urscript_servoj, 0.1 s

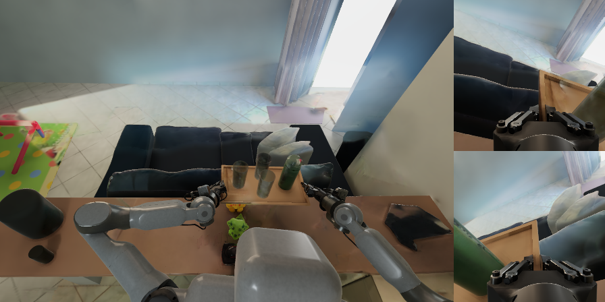R joints 11 1 -43 117 125 -22 26, 570 -303 195, 79 28 -54, 5 -92 -40, 13. L joints 136 36 -101 -127 -134 -17 -60, 539 106 198, 83 -15 -53, 9 -91 40, 12. Camera -48 57 1104, 66 3 -75, 8 -100 3
servoj([0.1995, 0.0184, -0.7587, 2.0398, 2.1875, -0.3801, 0.4490]) # right
rq_move(217) # right
servoj([2.3671, 0.6337, -1.7615, -2.2246, -2.3405, -0.2911, -1.0498]) # left
rq_move(220) # left

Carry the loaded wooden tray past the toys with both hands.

servoj([0.2083, 0.0606, -0.7510, 2.0448, 2.1980, -0.3688, 0.4792]) # right
rq_move(255) # right
servoj([2.3602, 0.5949, -1.7584, -2.2259, -2.3354, -0.2602, -1.0224]) # left
rq_move(255) # left
